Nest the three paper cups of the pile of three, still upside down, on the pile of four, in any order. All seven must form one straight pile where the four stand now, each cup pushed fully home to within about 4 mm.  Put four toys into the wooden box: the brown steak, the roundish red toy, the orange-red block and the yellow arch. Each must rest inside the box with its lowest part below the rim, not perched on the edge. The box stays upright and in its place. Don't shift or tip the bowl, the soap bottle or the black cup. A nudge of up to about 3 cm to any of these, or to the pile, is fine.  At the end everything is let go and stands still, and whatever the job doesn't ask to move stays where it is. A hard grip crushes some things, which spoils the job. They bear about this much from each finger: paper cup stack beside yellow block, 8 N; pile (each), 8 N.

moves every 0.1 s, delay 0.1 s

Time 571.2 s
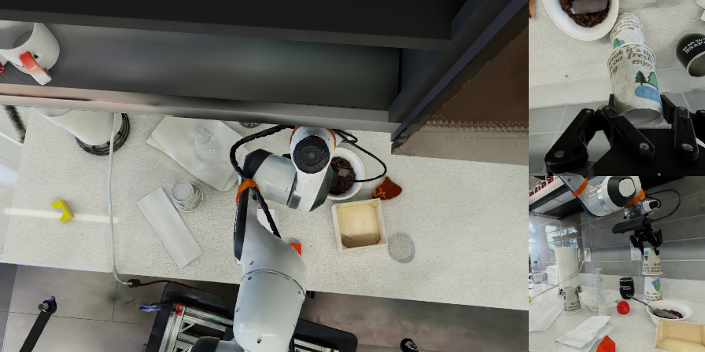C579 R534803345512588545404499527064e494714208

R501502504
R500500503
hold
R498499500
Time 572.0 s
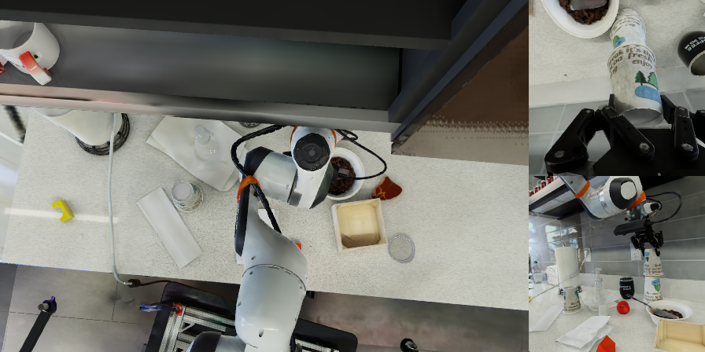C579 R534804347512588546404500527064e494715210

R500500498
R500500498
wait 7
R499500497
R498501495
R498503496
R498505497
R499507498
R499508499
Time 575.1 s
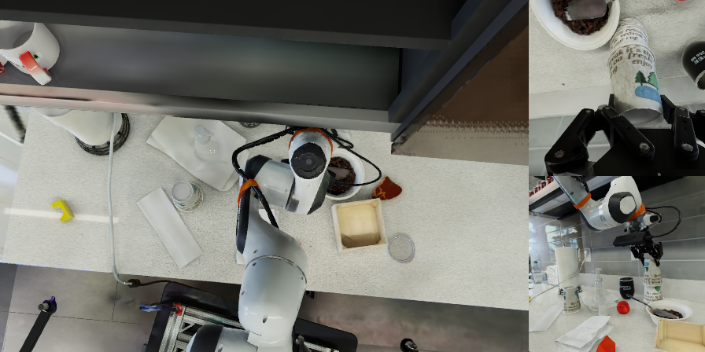C579 R534815345513588546404500527064e495715213

R501513507
R500513507
R500514506
R501513506
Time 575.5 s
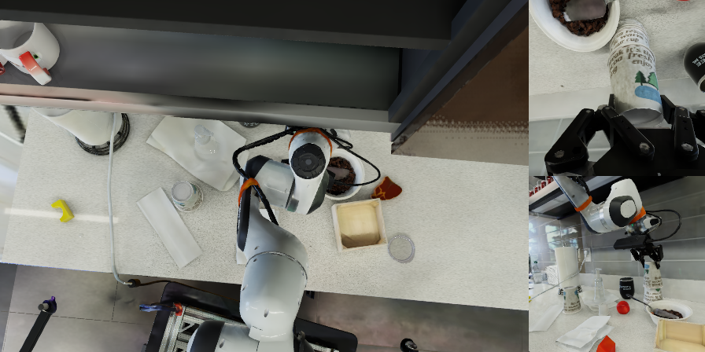C579 R534818346513588546404500527064e495716215

R501513506
R501513506
R501514507
R501513506
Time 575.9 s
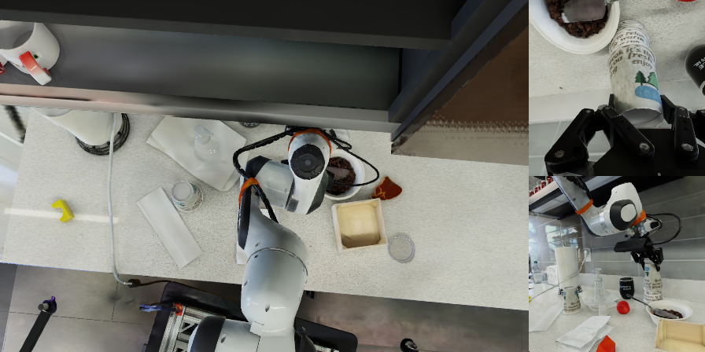C579 R534821346513588546404500527064e496716216

R501514506
R501514506
R500514506
R500513506
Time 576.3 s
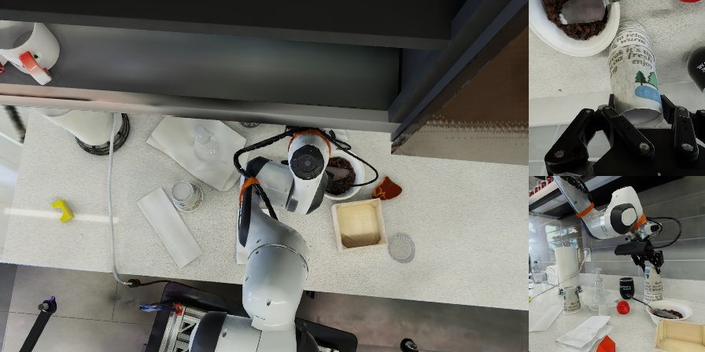C579 R534824346513588546404500527064e496717218

R500513505
R500513505
R501514505
R501513505
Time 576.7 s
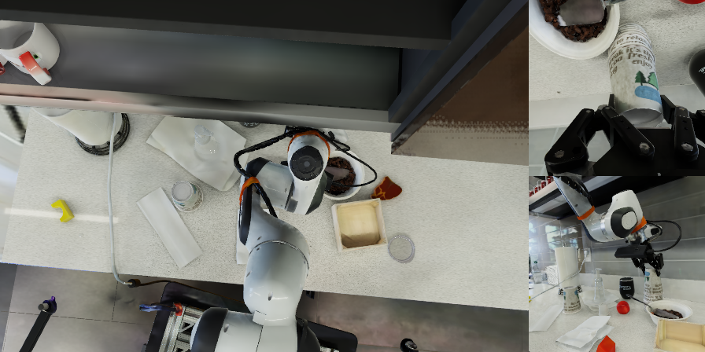C579 R534826347513588546404500527064e497717220

R501512505
R501512505
R500511505
R500511505
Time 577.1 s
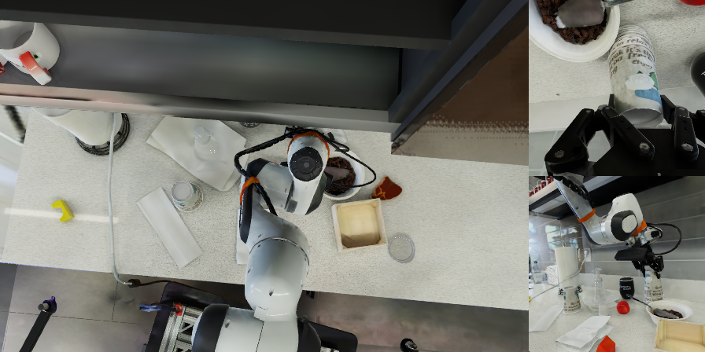C579 R534829347513588546404500527064e497718221

R500511505
R500511505
R501511504
R501511504
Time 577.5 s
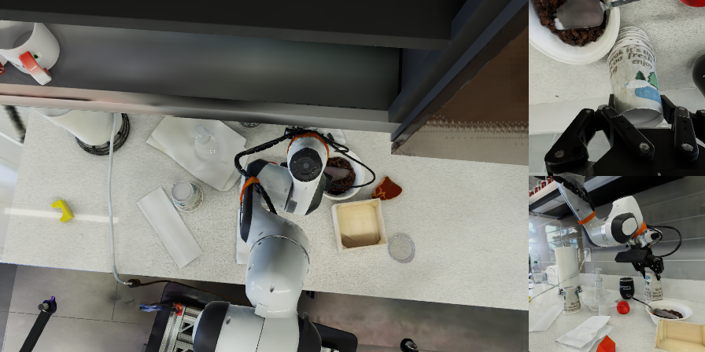C579 R534830347513588546404500527064e497718222

R500511505
R500511505
R500511505
R500511504
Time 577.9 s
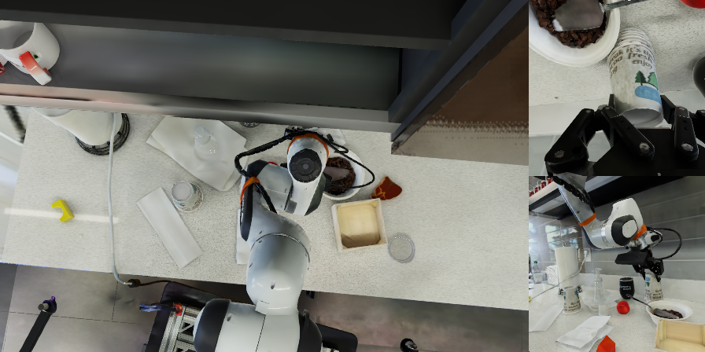C579 R534832347513588546404500527064e498719223

R500513504
R500515504
R500517504
R500518503
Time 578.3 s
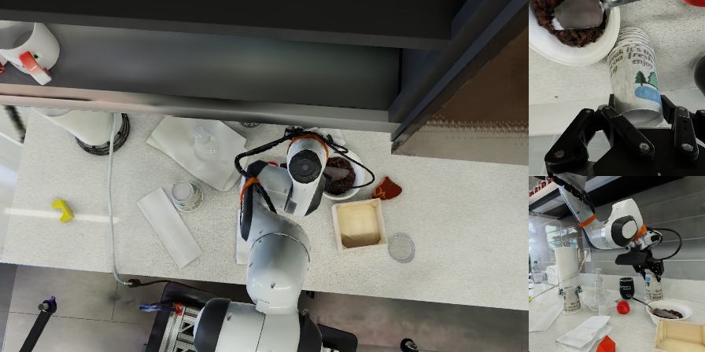C579 R534832347513588547404500527064e498719223

R500500500500500500500
hold
hold
hold
R500500500500500500524
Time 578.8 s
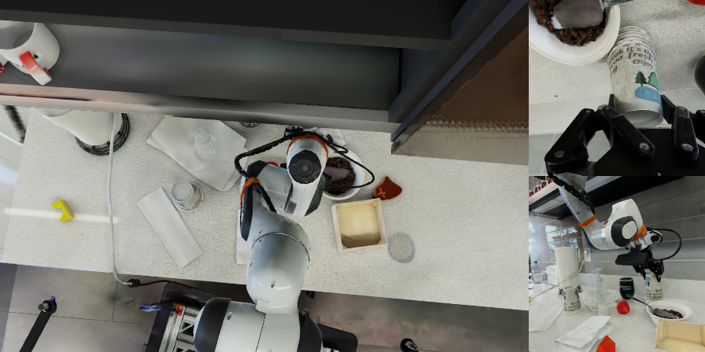C579 R534832347513587547404500527064e498719223

R500500500500500500524
R500500500500500500521
R500500500500500500511
hold
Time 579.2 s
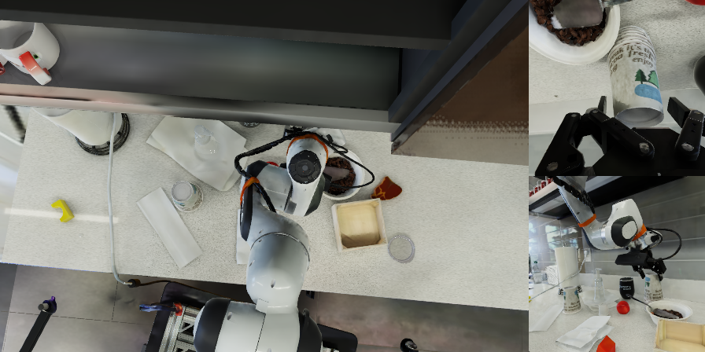C579 R534832347513587547404500527087e498719223

hold
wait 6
R500482500
R500464500
R492454496500498500500
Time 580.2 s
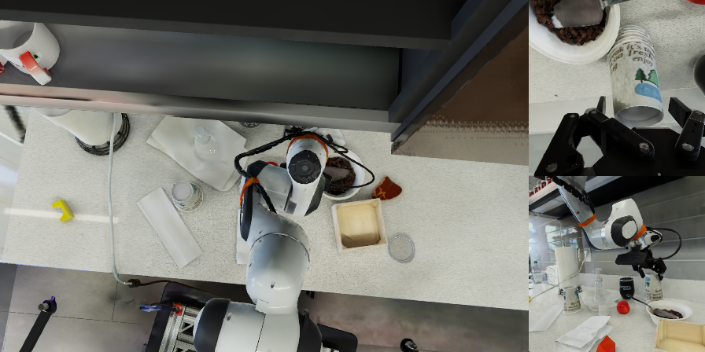C579 R534831347513587548404500527088e497718222

R483452491499497500500
R471467485498494500500
R462484480498492500500
R456499475498490500500
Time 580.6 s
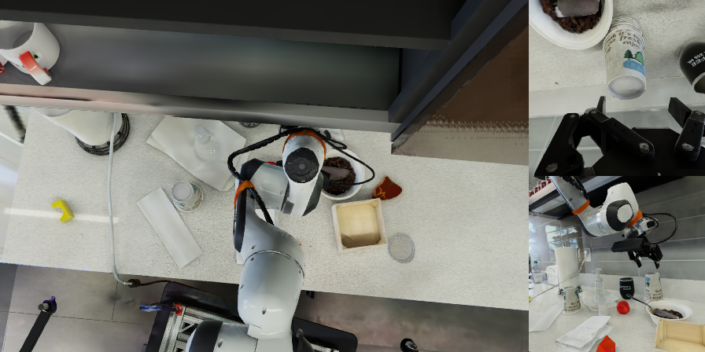C579 R529818346512586549403500524088e495716214

R454506473498489500500
R454506473498489501500
R455503475499490501500
R455503476500490500500
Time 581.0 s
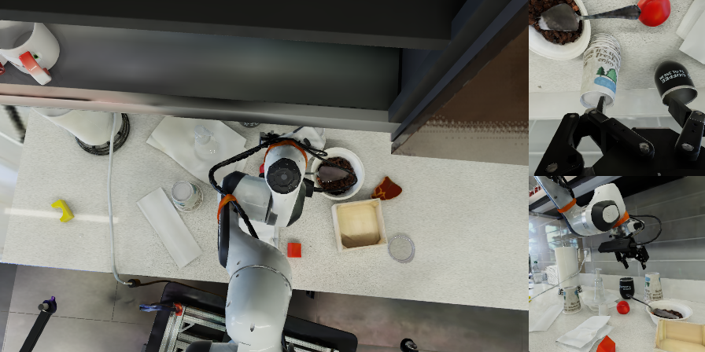C579 R515820340507588548401500514088e492714207

R455504476501490500500
R456505477501490500500
R457506477501490500500
R457506477501490500500
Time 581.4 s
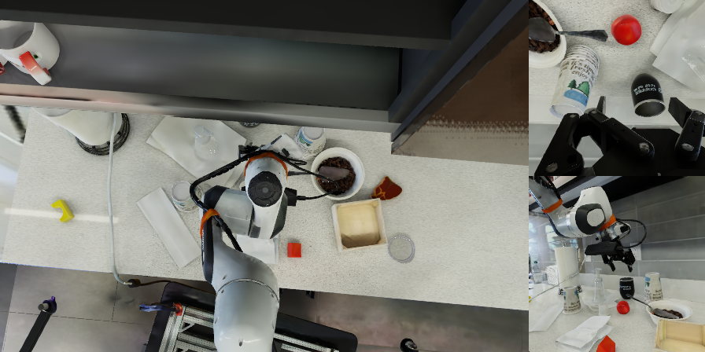C579 R501822333502588547400499505088e490713202

R457505478501490500500
R457505478501490499500
R457505479501490499500
R458505479501490500500
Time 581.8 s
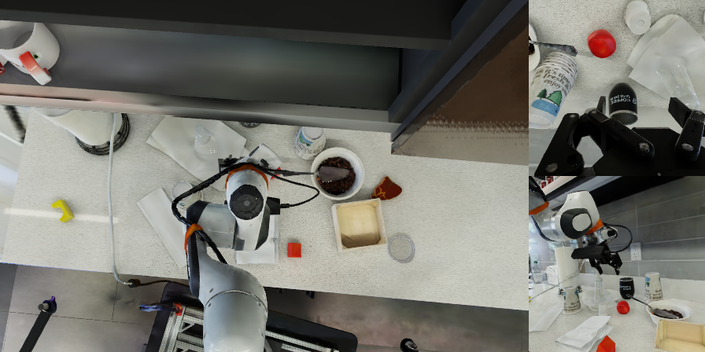C579 R488825327497588547400499495088e488713197

R458505479501490500500
R458505480502490500500
R458505480502490500500
R457505480502490500500
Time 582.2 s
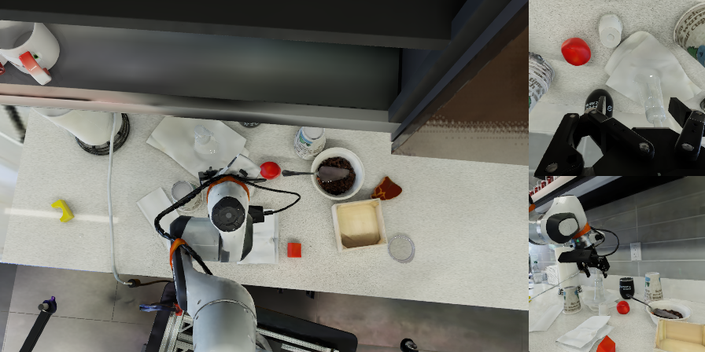C579 R474827320492588546401499485088e487713194

R458505480501490500500
R458505481501490500500
R459504482501490499500
R463504484501491499500
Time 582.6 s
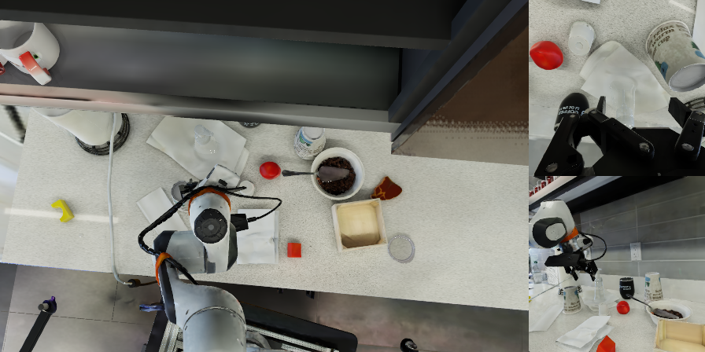C579 R461830314487588545403499476088e487713192

R468503486501492500500
R474502489501494500500
R479501492502495500500
R483500495502496500500
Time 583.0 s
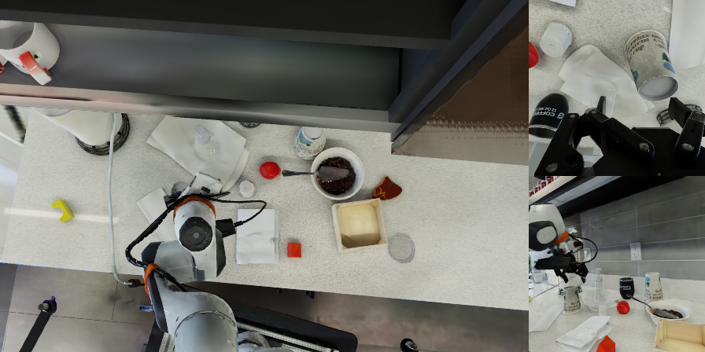C579 R451832309484589544405499468088e487713191

R485500496501497500500
R487499497501497500500
R488499498
R489499498501498501500
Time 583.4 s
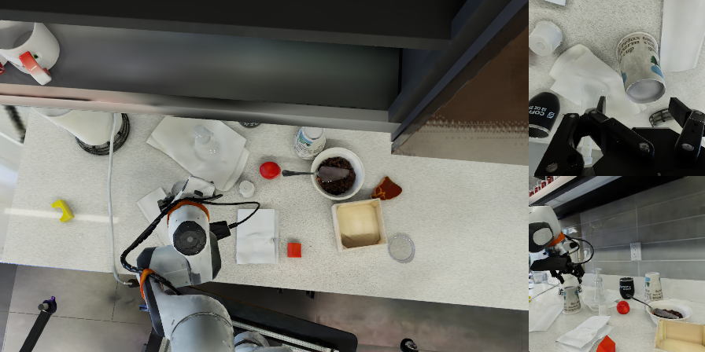C579 R447833307483588544406500465088e486713191

R489500498
R489500498501498501500
R492500500
R495499502
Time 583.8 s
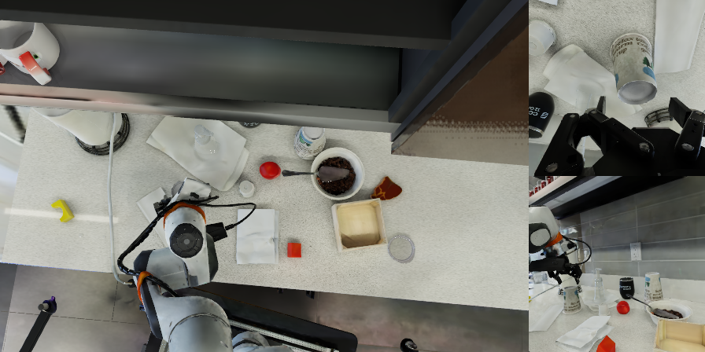C579 R445833306482588543407499463088e486713191

R497499503
R498499503
R498499503
R498499503
R498499503
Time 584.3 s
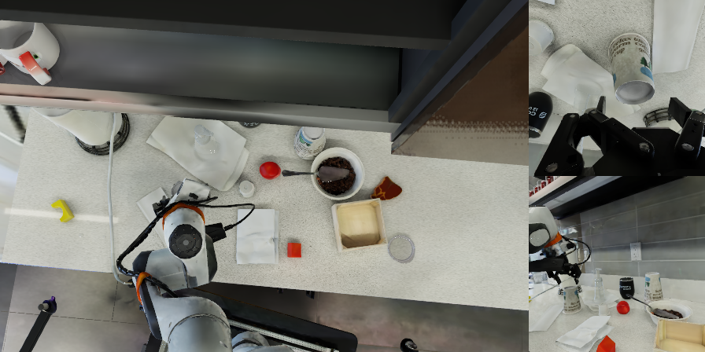C579 R444833306482588543407499463088e486713191

R498500502
R498500502
R499500502
R499501502
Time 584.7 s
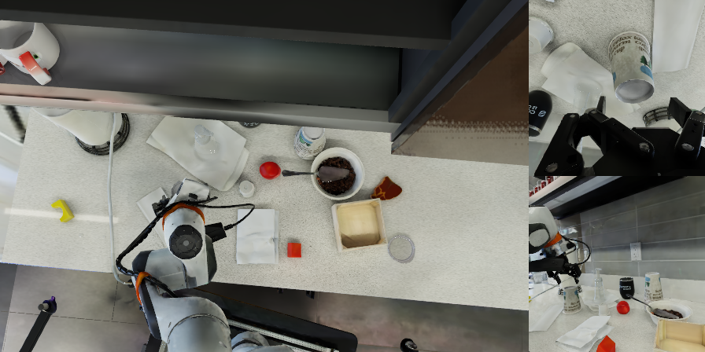C579 R444833306481588544407499462088e486713191

R500501502
R500501502
R500501502
R500500502
R500500502
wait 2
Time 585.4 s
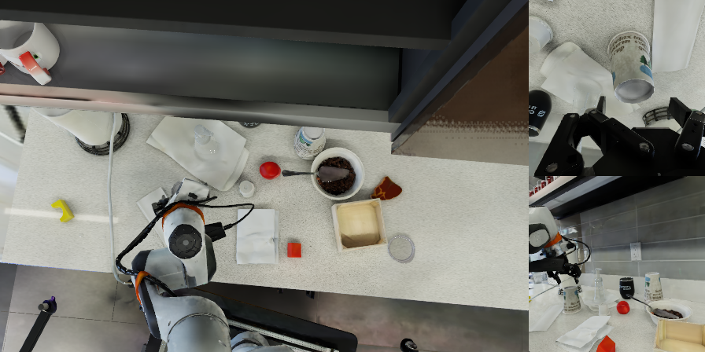C579 R443833306481588544407499462088e486713191

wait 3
R501503500
R501506500
R500507500
R500509499
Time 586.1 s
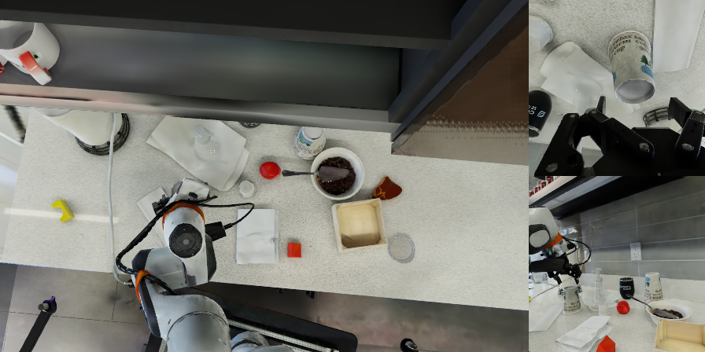C579 R444833306481588544407499462088e486713192

R500510499
R500509498
R499509498
R498510498
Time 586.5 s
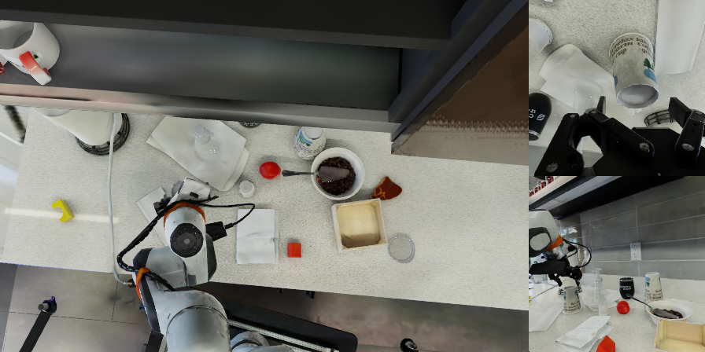C579 R444836307482588544407499463088e485713195

R498509497
R499509497
R499510497
R499509497
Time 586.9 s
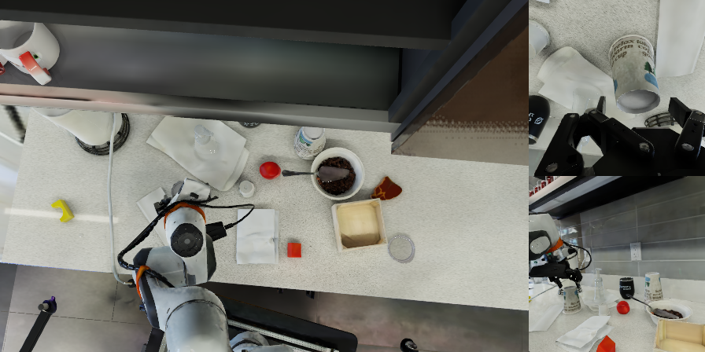C579 R444838307482588544407499463088e484713197

R499506497
R499504497
R499501497500500500476
R499500497500500500476
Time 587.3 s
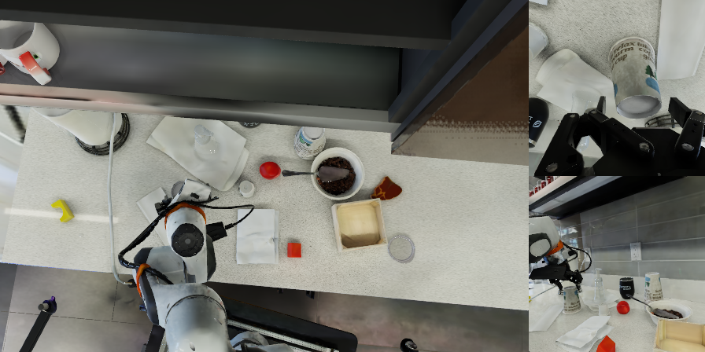C579 R444840307482588544407499463086e484713199

R499500497500500500480
R499500497500500500490
R499500497
R499500497
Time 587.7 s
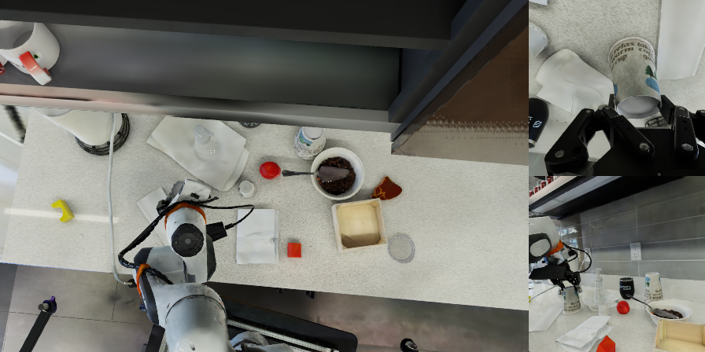C579 R444840307482588544407499463063e484713199

R500500497
R500500497
R500499498
hold
hold
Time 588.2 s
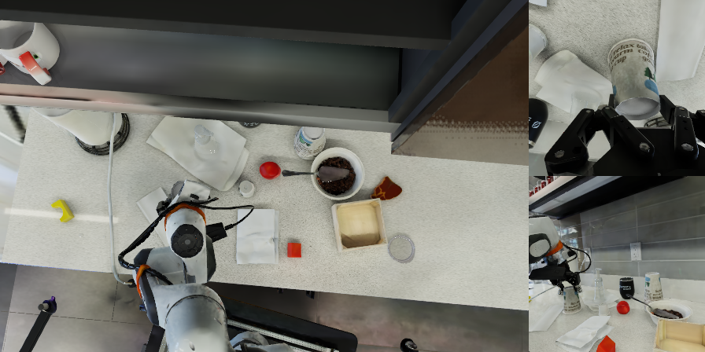C579 R444841306482588543407499462063e484713199

R500501499
R501503499
R501505499
R500507500
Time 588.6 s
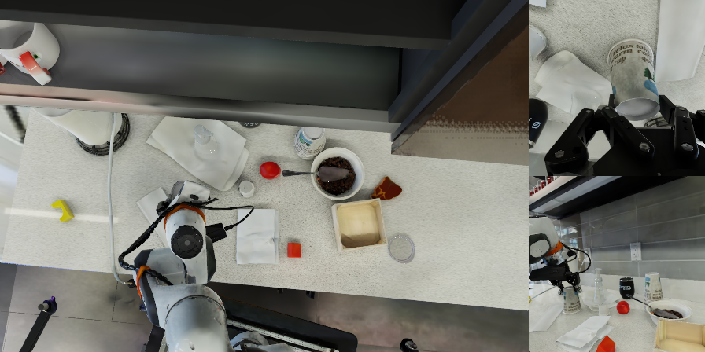C579 R444841306482588544407499462063e484713200

R501508501
R501509502
R501511503
R501511503
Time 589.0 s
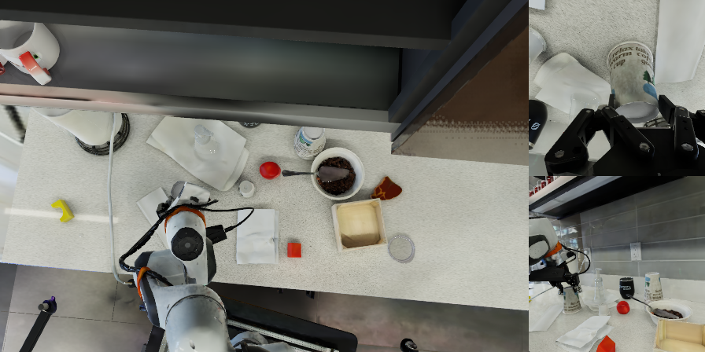C579 R444842305481588544407499462063e484713200

R501512503
R501512504
R502512504
R502512504
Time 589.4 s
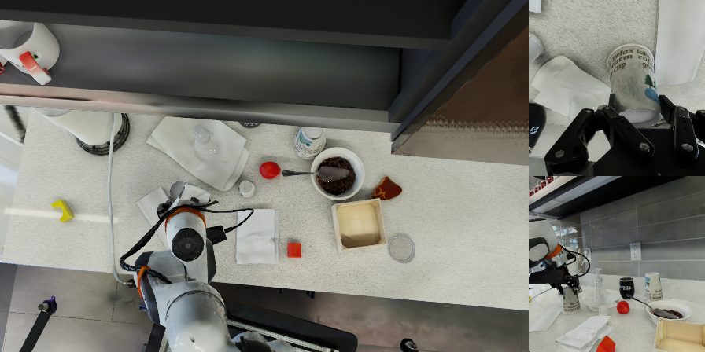C579 R443844305481588544407499463063e484713202

R502511504
R503511504
R503512504
R503514503
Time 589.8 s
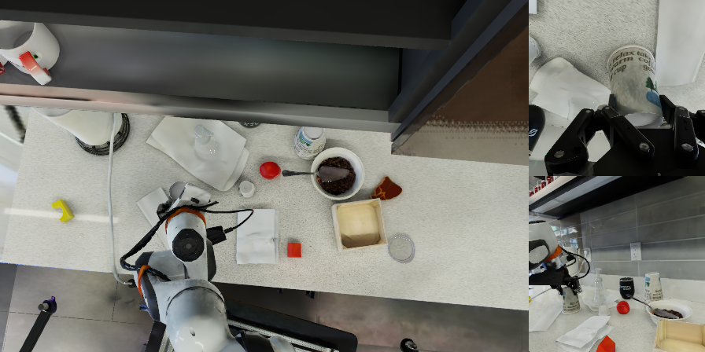C579 R443845305481588544407498463064e484714204

R504515503
R500500500500500500500
hold
hold
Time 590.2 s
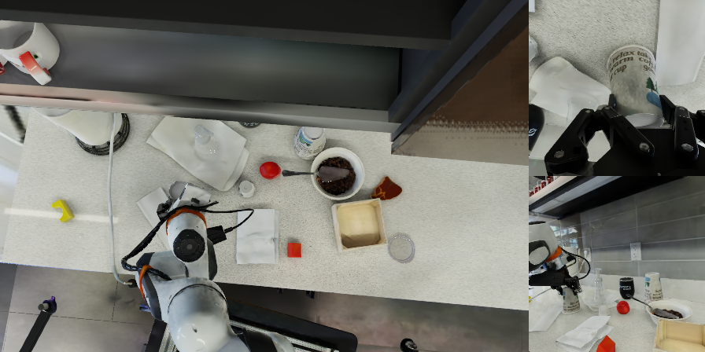C579 R443845305480587545407498463064e485714205

R502500501
R504500501
R504500502
R503500501
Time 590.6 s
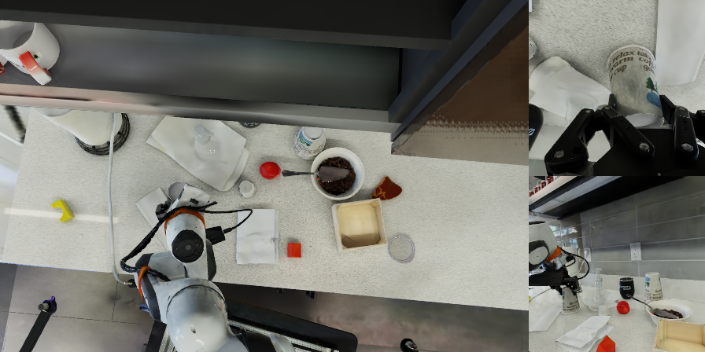C579 R442845305480587545407498463064e484714205

hold
hold
hold
hold
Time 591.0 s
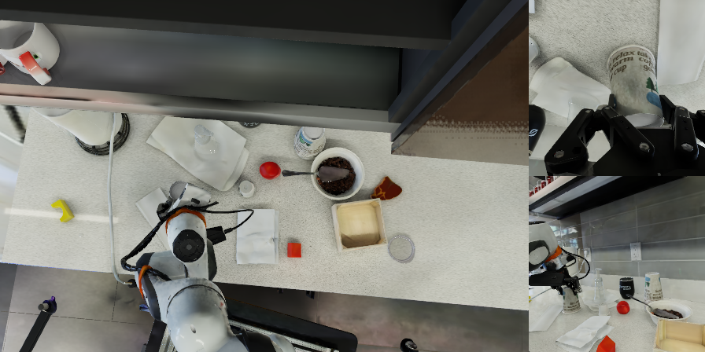C579 R443845305480587545407498464064e484714205

hold
hold
R500493500
R500486500
R500479501
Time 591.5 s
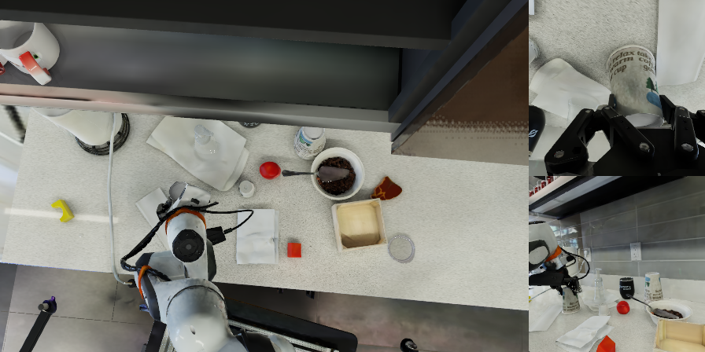C579 R443845305481587545407498464064e484714204

R501473502
R501463502
R501455501
R500464501
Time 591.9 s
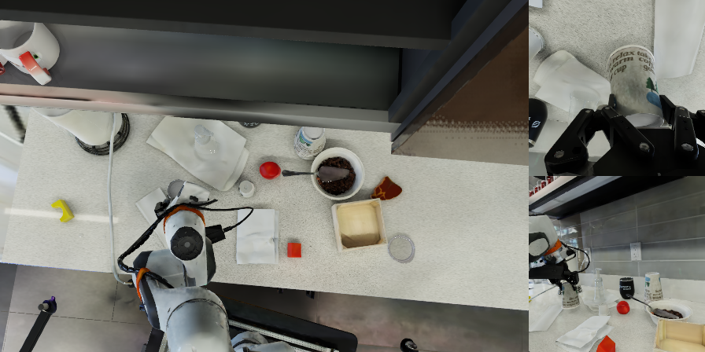C579 R443836306480588544407498463064e486713195

R500475500
R500489499
R500498499
hold
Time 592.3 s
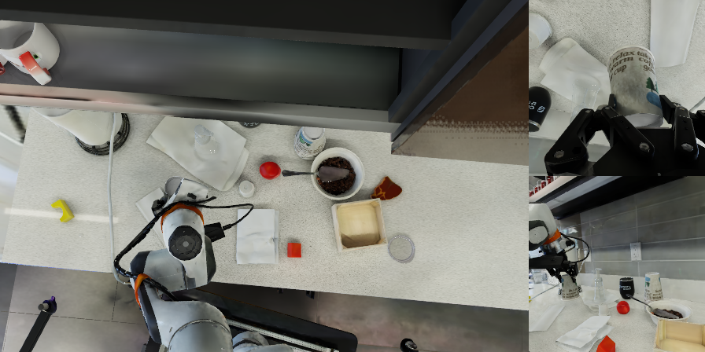C579 R443829306480587545407498462064e487713188

R500502500
R500502500
hold
hold
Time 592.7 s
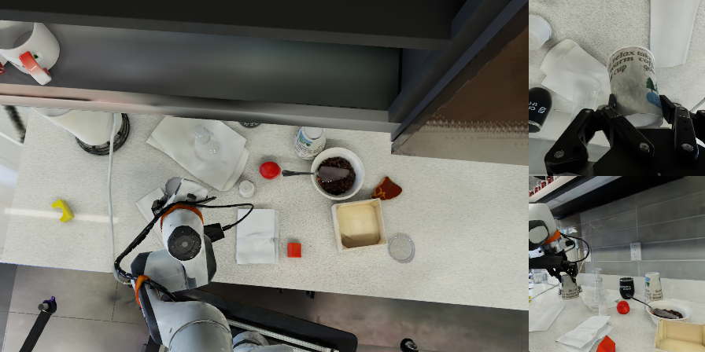C579 R443830305480587545407498463064e487713188

hold
hold
hold
R512495507501502500500
R524490512501504500500
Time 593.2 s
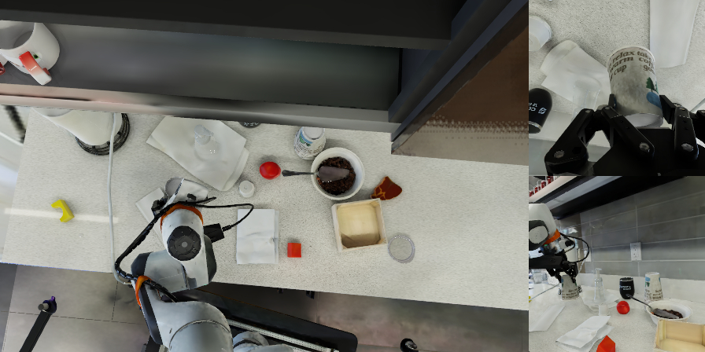C579 R443830305481587545407498464064e487713188

R535484517501507500500
R541479520500508500500
R542476520500508500500
R541474520500508500500
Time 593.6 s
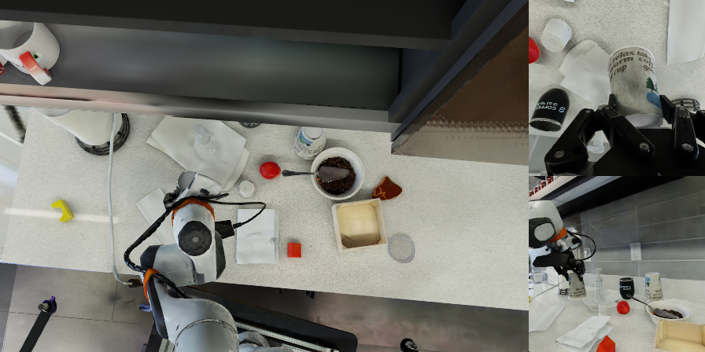C579 R455827311485587547404499472064e488713187

R540474519500507500500
R540475519499507500500
R540475519499508500500
R540475519499508500500
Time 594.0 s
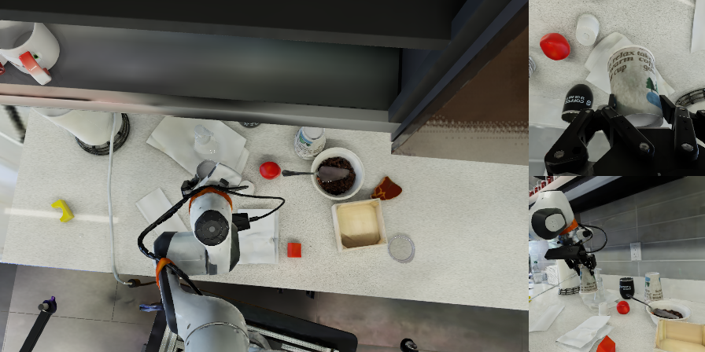C579 R468821317489587548402499480064e488713185

R539476519499508501500
R539476519499508501500
R539476519500508501500
R539477520500508500500
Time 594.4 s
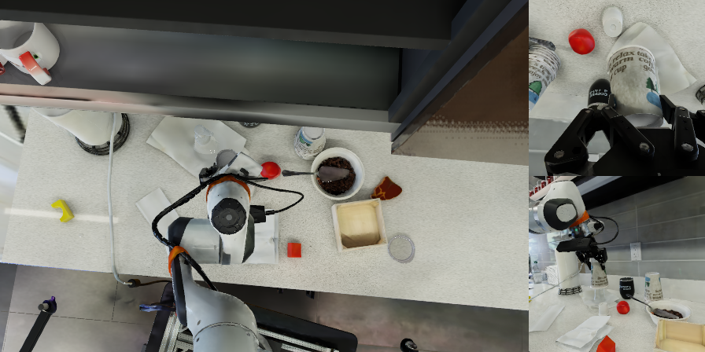C579 R480815322494587549401499489064e488713185

R539478520499508500500
R539479521499508501500
R539479523499508501500
R540480524498508501500
